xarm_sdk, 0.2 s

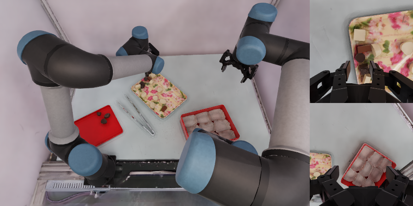R 326 -311 312, -3 1 -100, -69 -72 1, 85. L 549 95 85, -1 1 -100, -83 -56 0, 36. Camera -189 2 960, 51 3 -86, -1 -100 -4
right.set_servo_cartesian([325.8, -311.1, 312.2, 179.3, 1.5, -43.9])
right.set_gripper_position(850)
left.set_servo_cartesian([549.3, 94.6, 85.4, 179.9, 0.5, -55.7])
left.set_gripper_position(365)

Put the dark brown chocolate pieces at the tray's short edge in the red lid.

left.set_servo_cartesian([549.0, 93.3, 83.7, 179.9, 0.6, -55.7])
left.set_gripper_position(364)
